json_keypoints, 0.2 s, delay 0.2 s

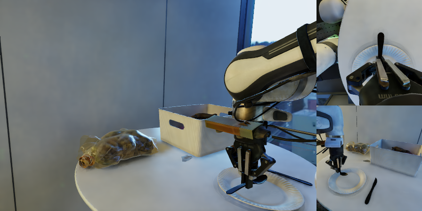R 240 -26 52, -6 3 -100, 98 -19 -7, 9. Camera 35 476 327, 74 -65 -15, -66 -75 3
{"arm": {"points": [247.1, -29.5, 171.7, 225.4, -23.2, 53.0, 253.9, -28.8, 51.0]}}

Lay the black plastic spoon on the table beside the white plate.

{"arm": {"points": [255.0, 11.7, 181.2, 235.1, 7.2, 62.6, 252.2, 18.3, 61.0]}}
